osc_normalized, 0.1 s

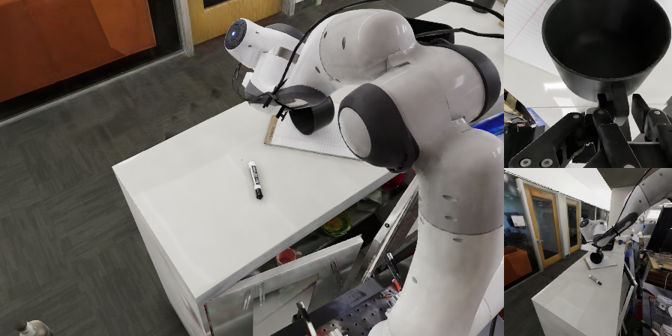R 640 -152 147, 5 -67 -74, 100 6 1, 26. Camera -69 403 922, 54 -29 -79, -47 -88 0

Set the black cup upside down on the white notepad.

[0.001, -0.006, -0.002, 0.115, 0.009, 0.002, 0.38]
